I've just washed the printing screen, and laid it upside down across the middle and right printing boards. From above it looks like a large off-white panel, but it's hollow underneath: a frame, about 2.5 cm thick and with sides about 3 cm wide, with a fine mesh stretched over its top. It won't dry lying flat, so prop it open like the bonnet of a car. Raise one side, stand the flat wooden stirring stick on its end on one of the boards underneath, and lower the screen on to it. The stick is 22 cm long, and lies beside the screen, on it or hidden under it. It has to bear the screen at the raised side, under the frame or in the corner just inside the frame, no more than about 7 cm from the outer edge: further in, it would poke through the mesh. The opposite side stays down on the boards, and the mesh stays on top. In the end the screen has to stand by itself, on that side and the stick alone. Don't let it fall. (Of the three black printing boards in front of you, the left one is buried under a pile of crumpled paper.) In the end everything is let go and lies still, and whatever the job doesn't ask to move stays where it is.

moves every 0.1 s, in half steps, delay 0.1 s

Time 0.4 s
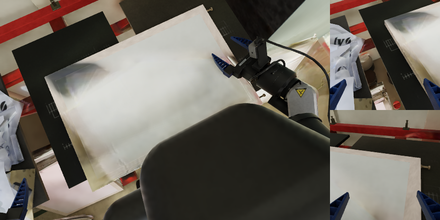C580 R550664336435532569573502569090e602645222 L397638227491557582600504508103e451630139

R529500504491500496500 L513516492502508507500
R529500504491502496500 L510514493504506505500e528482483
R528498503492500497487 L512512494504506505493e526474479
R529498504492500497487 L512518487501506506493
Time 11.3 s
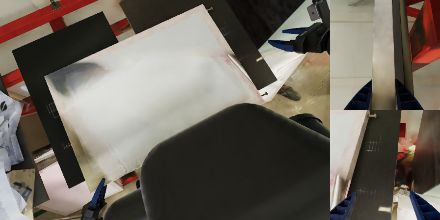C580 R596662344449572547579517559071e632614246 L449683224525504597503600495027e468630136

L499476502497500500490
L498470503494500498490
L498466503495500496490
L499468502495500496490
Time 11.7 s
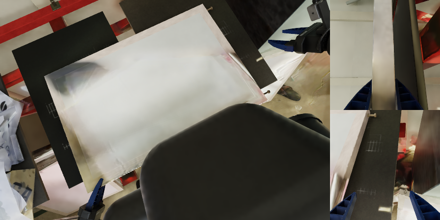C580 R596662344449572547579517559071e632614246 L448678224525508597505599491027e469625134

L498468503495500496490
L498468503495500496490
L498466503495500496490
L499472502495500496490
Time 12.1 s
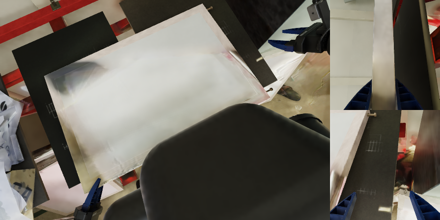C580 R596662344449572547579517559071e632614246 L448673225525511596507599487027e469619131

L498472503495502496490
L496470505494502498490
L496468505494500498490
L499468504495500496490e505474494
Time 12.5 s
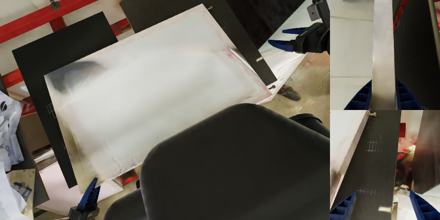C580 R596662344449572547579517559071e632614246 L447667226525515596509598482027e468613129

L498468506495500496490e504476495
L497468508494500498490
L498468506494502498490
L499474504
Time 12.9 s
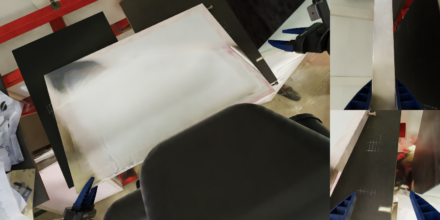C580 R596662344449572547579517559071e632614246 L447662227525519595512597478027e469608128

L498474506497502498490
L497472508495500496490
L498468509495500496490
L498468509494500495490
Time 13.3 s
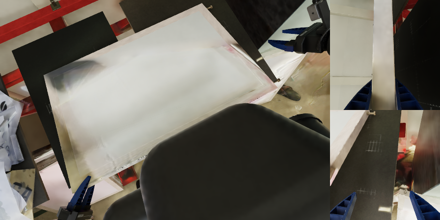C580 R596662344449572547579517559071e632614246 L446657228526522594513596474027e467602127

L497468510494502495490
L498470509495502496490
L498470509494500498490e498478499
L498474506495500496490
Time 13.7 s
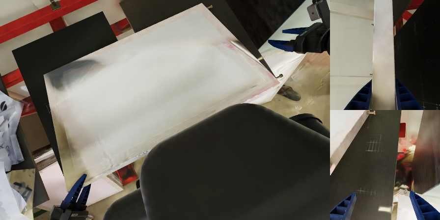C580 R596662344449572547579517559071e632614246 L445651230526526593516594469027e465596127

L497476508497502498490
L497474510495502496490
L498470513494500498490
L499470512494500498490
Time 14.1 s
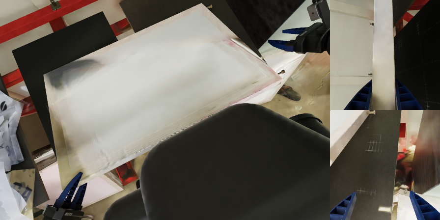C580 R596662344449572547579517559071e632614246 L444646232527529592518592466027e464592127

L497470510494502495490
L496472512494502495490
L496472512495502496490
L498478509495502496490
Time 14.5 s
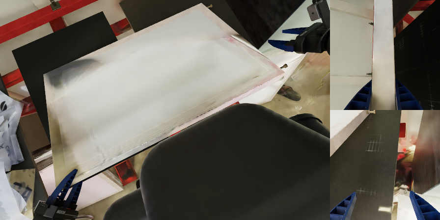C580 R596662344449572547579517559071e632614246 L443641234528533590520590461027e461586128

L499476512495502496490
L498474513495500496490e493486502
L498474513495500496490e493486502
L498472513494502498490
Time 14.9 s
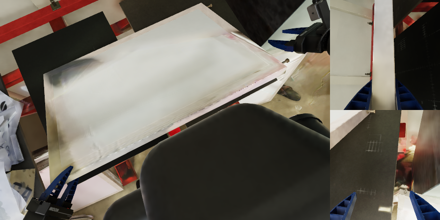C580 R596662344449572547579517559071e632614246 L441637236529536589522588458027e459582128

L495472514492502497490
L495472514495502496490
L496474515495500496490
L499478512495500496490
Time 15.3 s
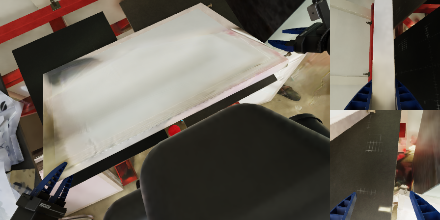C580 R596662344449572547579517559071e632614246 L440631239530539587524585454027e456578130

L496478512495500496490
L494476515495502496490
L492474517494502495490
L495474516492500497490
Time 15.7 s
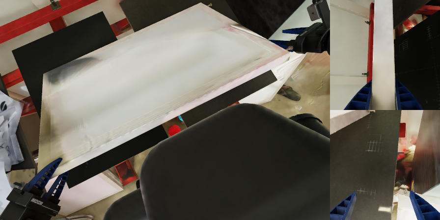C580 R596662344449572547579517559071e632614246 L439627242531542585526583450027e453574132

L495474516494500498490e484488508
L494476515495500496490e481492508
L494476515495502496490
L495478514495502496490
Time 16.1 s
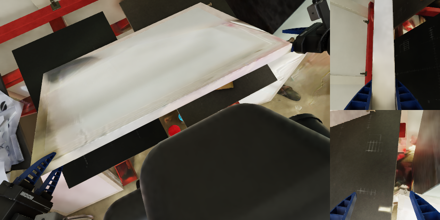C580 R596662344449572547579517559071e632614246 L437623245531545583528580446027e450571134

L495480514495500496490
L492478517495500496490
L491476518494500495490
L491476518494500495490
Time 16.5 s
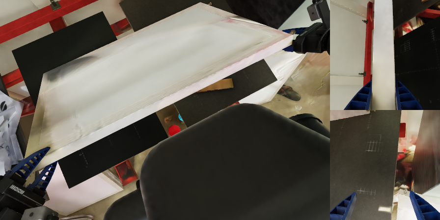C580 R596662344449572547579517559071e632614246 L436618248533548581530577443027e446568136

L491476518494500495490
L491478518494500498490
L491478518494500498490
L494480515495500496490
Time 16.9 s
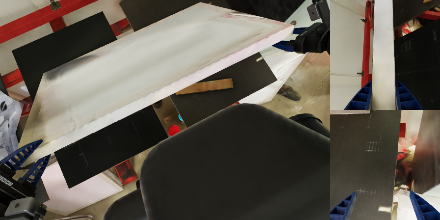C580 R596662344449572547579517559071e632614246 L434614251533551579531573439027e442564140

L494480515495502496490
L492480517495502496490
L493478520494500495490e472500517
L493478520494500495490e471504516
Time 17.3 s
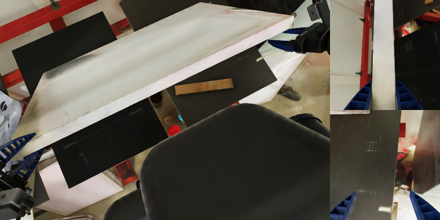C580 R596662344449572547579517559071e632614246 L432611255535554577533570436027e438562144

L492478521495502496490
L492478521495502496490
L492478521494502498490
L494482518
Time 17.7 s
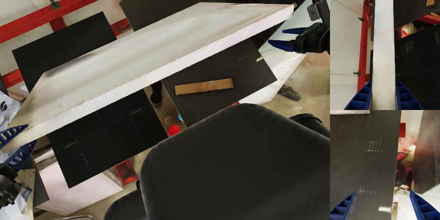C580 R596662344449572547579517559071e632614246 L430607259536556574535566433027e433562147

L498490509e482516504
L500496503e488518496
L502496501
L503496500
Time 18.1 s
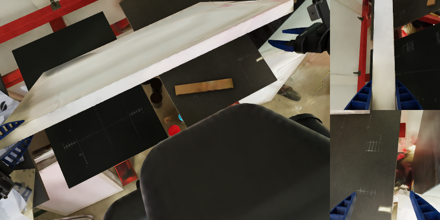C580 R596662344449572547579517559071e632614246 L429606260537557573535565432027e430563149

L503496500
L502496501
L502496501
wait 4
R476508482500486493500
R452516464501470488500
R460512470499476492500
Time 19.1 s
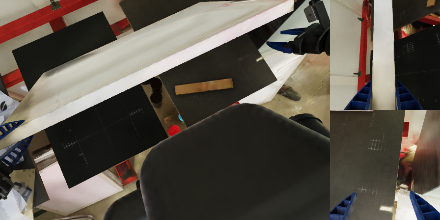C580 R593662342448573544575514564071e632614246 L430605260537557573535565432027e430563149

R463512472499478492500
R450516463501472488500
R463512470500478490500
R463512470500478490500e505482506
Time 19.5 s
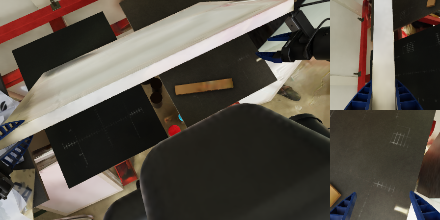C580 R585665336446577535564509576071e632613247 L430605260537557573535565432027e430563149

R453518462501470488500
R463514470499478492500
R463514470500478493500
R450516463503468490500
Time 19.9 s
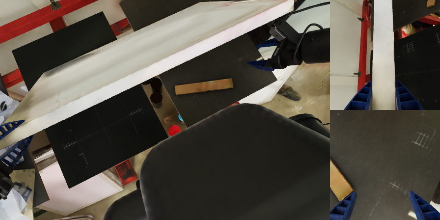C580 R577668330447580527551505586071e633610249 L430605260537557573535565432027e430563149

R462512471500476493500e504484515
R462510471499476494500e503484520
R452516461500470493500
R462512471501476496500
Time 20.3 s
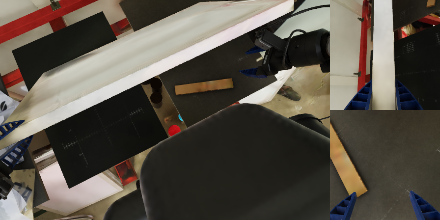C580 R569671323447583517534502594071e634608252 L430605260537557573535565432027e430563149

R462512471502476497500
R450516463501468496500
R460510473500476497500
R465508476501478498500
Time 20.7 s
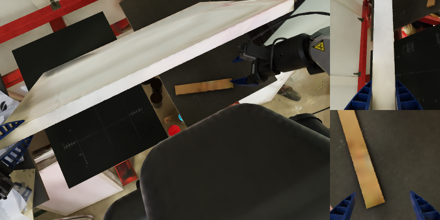C580 R560674316447585507516501599071e633607257 L430605260537557573535565432027e430563149

R463510472502476497500
R460510470501476496500
R476506485501486498500
R481504488500488500500
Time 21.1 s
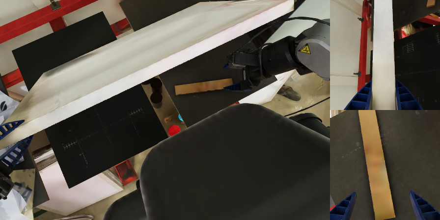C580 R554676311449586500501501600071e632606262 L430605260537557573535565432027e430563149

R480506487501488498500
R480504487501488498500
R482504487500490500500
R486502492500490500500
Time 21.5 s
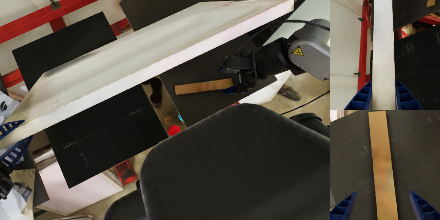C580 R550677309449586496493500600071e632606266 L430605260537557573535565432027e430563149

R489502494501492498500
R491502496
R490502493500494500500
R489502492500492500500
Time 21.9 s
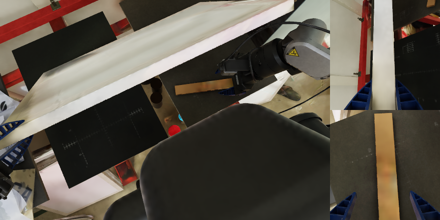C580 R548678307450587494489500599071e631606268 L430605260537557573535565432027e430563149

R491502496
R494500498
hold
hold
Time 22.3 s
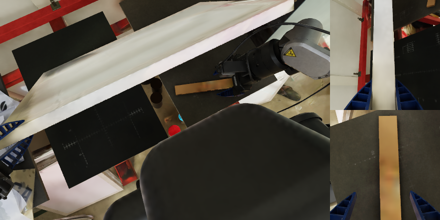C580 R547678306451587493486500599071e630606270 L430605260537557573535565432027e430563149

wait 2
R482524504
R465548506
R476534502
R475528504499498502492
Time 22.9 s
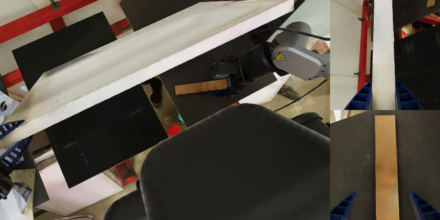C580 R543683307451587493486500599071e629609273 L430605260537557573535565432027e430563149

R473534510500498500492
R479524504500498500494
R484516501499500502495
R487520500
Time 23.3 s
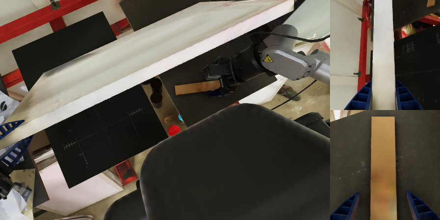C580 R539688308451587492485500599062e626613276 L430605260537557573535565432027e430563149

R491514498500500500484
R496504499500500500484
R498500499500500500484
R498500499500500500484
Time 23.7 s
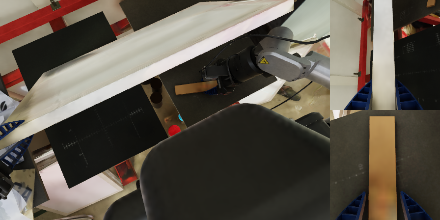C580 R538691308451587492485500599044e625615276 L430605260537557573535565432027e430563149

R498500499500500500484
R500500500500500500485
R500500500500500500492
R500500500500500500492
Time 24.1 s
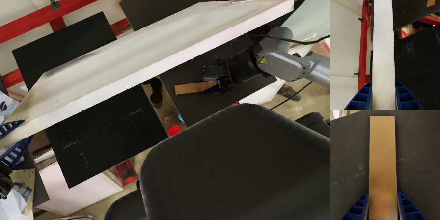C580 R538691308451587493485500599036e625615276 L430605260537557573535565432027e430563149

R502472494500500500492
R506444489
R506460495
R506488499
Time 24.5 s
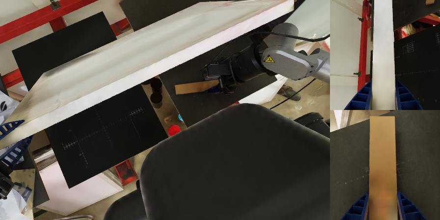C580 R538684307451587492485500599036e626612276 L430605260537557573535565432027e430563149

hold
hold
hold
R492492501504506508490
R480484500508510516490 L501502498
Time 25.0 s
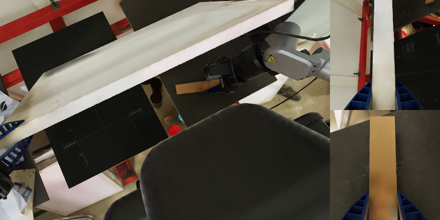C580 R538683307450586494485499599036e627611275 L430605260537557573535565432027e430563149

R477482498510512517490
R487488498506508512490 Le491520496
R484488498506508512490 Le489524494
R479484502509512514490
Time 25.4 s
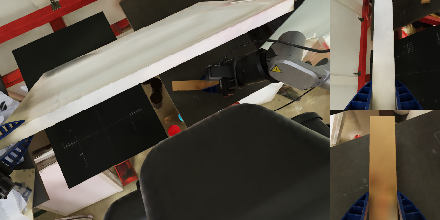C580 R535680307441581502493492599036e629613268 L430605260537557574535565432027e429564148

R474482498510512517490
R484488498506508512490
R484488498506508512490 L501502498
R479482502510512517490 Le489526494
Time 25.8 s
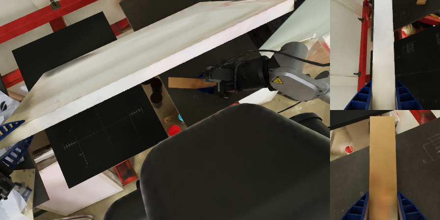C580 R530677307434575511500486599036e630616260 L430605260537557574535565432027e429566148

R477480498510512520490 L500502497e489526494
R486488499506508512490
R486488499507508510490
R477482500509512514490 L501502498
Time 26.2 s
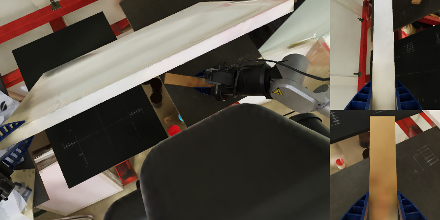C580 R527674307428566520509480598036e629620252 L430605260537557574535565432027e428568147

R474480495508512519490
R482486497505508514490 Le494520495
R485488496506508512490 L501504498e495520494
R480482500510512517490 L502504497
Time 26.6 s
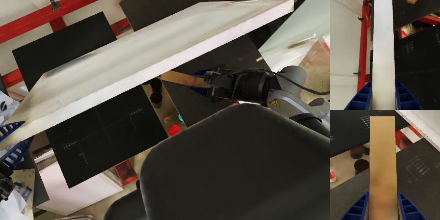C580 R523670307424557529518476595036e627624243 L430605260537557574535565432027e427570147

R476480495510512520490 L504504495
R485490496506508512490 L502504497500500500490
R490488493507510518490 L504506495502500501490
R490480493512516527490 L506510492
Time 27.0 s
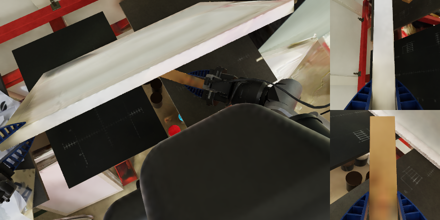C580 R519667307420546539528472592036e625627234 L430606259537557574535565433027e428571146

R504490485510520530490 L506512489504500501490
R513494480510518530490 L507512488e510522483
R521504476508516526490 L510512487504500501490
R523506470508514526490 L509514484506500502490
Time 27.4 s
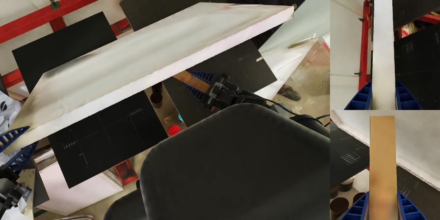C580 R520662306418522553546471584036e627620231 L431608257536555575534568434027e430572143

R514506475505506516490e515480554 L506512489
R511508476505506516490 L507512490502498501490
R518494483512514527490 L508514489503500502490
R512504484505508516490 L504510491
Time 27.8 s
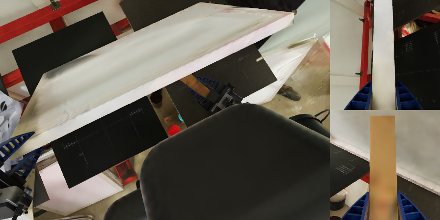C580 R523661302421505560557474578036e631616241 L432610255535554577533570437027e433575140

R511504486505508516490 L506512489504500501490
R515494486514514525490 L510516487506500502490
R511504486508510516490 L507512490
R510504487505508516490 L506510492
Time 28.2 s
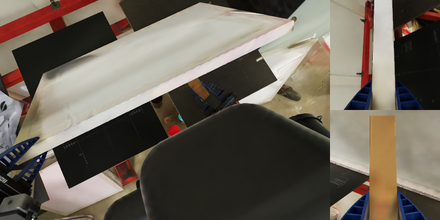C580 R526660299426490566566478571036e628623239 L433613252534552578532572439027e437577137

R514496488509510522490 L507512490504500501490
R512504487508510519490 L507512490
R511502488508510516490 L506512492504500501490
R511500488507508518490 L505512494
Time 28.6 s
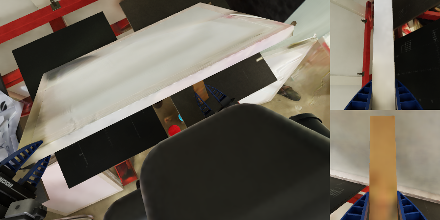C580 R529660297433477570574483565036e623629236 L434615250534550580531574440027e440579135

R510500487507508518490 L505510494
R507500490508506513490 L506508495503500500490
R506502492506506512490 L506510495
R506502492506506512490 L505510496503500500490
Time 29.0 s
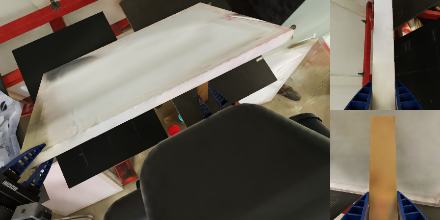C580 R531660295440466572579489561036e619635233 L435617249533549581530575442027e442581134

R504502491504506511490 L505508496
R506500492504506511490 L505508496503500500490
R505500494504504511490 L505508496
R504502495504504508490 L504506498
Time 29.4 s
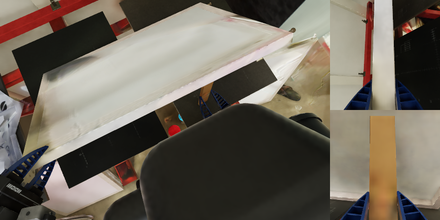C580 R533660293446459573582494557036e614639231 L436618248533548581530576443027e444582133

R504502495504504505490 L504506498502500501490
R502502494504502505490 L505506496
R502502494502502507490 L505506496
R501502496502502507490 L504508498503502500490e502524497
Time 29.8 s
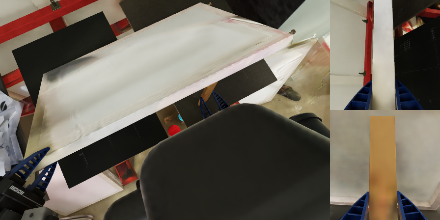C580 R534660292450455574584496555036e611641231 L436619247532548582529577443027e445583132

R501502496504502505490 L504508498e504524495
R504502495504502505490 L505508496
R502502497 L505506496
R500502497500502503490 L507506498503500500490
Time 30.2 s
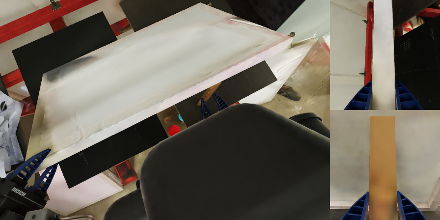C580 R535661292453452574585498553036e609643230 L436620246532547582529578444027e446585131

R501502496502502504490 L507506498
R501504496 L506506499
R500504497 L504504501
L504504501
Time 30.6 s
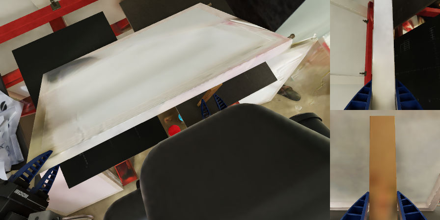C580 R535661291454451574585499552036e608644230 L437621245531546583528579445027e448586131

L504502501
L504502501
L503502502
L503502502
L504502501
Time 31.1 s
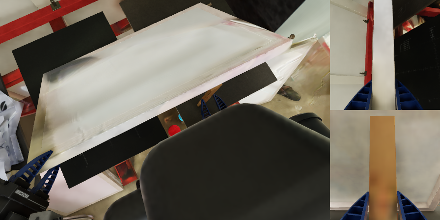C580 R535661291454450574585499552036e607645230 L437621245531546583528579445027e448587130

hold
hold
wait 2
R499502502 L505510494503500502490
R499504502497502500490 L507518488505500504490
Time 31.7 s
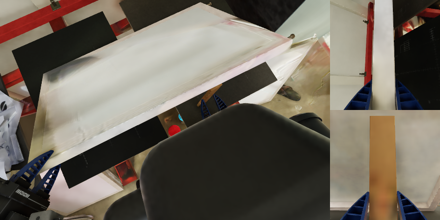C580 R535661291454450574585499553036e607645230 L437622245532546583529579446027e448588130

R499506502496502499490 L508522486508500503490
R500506500 L506522485508500503490
R502506501497500498490 L507518488506500502490
R502506501495500496490 L506516489505500504490
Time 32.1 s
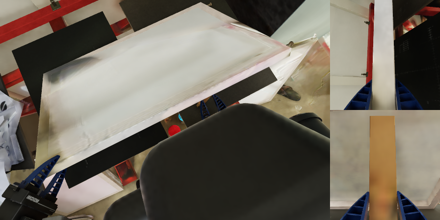C580 R535662291454452575585500552036e607645230 L439626242531543585527582449027e454592128

Re505496496 L502508494e512504497
L502508494
Re501498498 L501506496e506492499
Re501500498 L500504497e503482500
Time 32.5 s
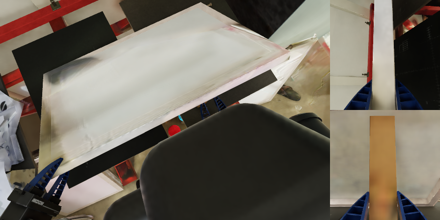C580 R535663291454453576585500552036e608644229 L440628241530541586526583451027e457594128

Re500500500 Le499474502
R499502502 L501506496502500501490
Re500498500 L501506496e504488501
Re501498498 Le499478502
